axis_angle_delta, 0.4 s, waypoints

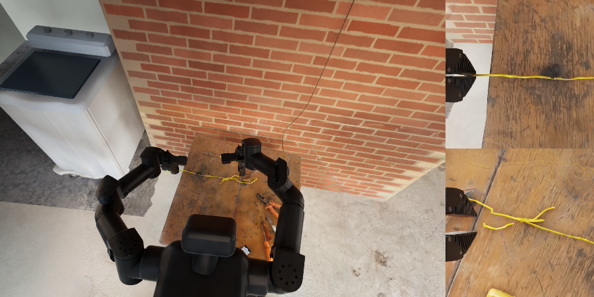R 586 -116 58, 1 0 -100, 97 26 1, 21. L 577 265 19, 25 -11 -96, -97 5 -25, 2. Camera -118 -45 1323, 56 3 -83, 9 -100 2

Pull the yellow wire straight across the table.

right position: 0.3 3.2 -2.1; rotation: -0.02 -0.01 -1.00 2.4; gripper: 2.1
left rotation: 0.01 -0.05 1.00 0.1; gripper: 0.0
